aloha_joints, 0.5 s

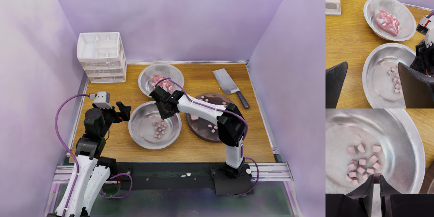R joints 52 112 91 -46 12 27, 281 28 98, 38 18 -91, 39 -92 -1, 9. L joints -11 30 36 -19 4 -17, 251 236 247, 94 -25 -25, -17 -94 30, 86. Camera -169 45 965, 50 -1 -87, -1 -100 0
[-0.192, 0.527, 0.624, -0.339, 0.073, -0.299, 1.00, 0.908, 1.958, 1.585, -0.803, 0.206, 0.464, 0.11]

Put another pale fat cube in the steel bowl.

[-0.192, 0.527, 0.624, -0.339, 0.073, -0.299, 1.00, 0.990, 2.151, 1.810, -0.832, 0.256, 0.514, 0.00]
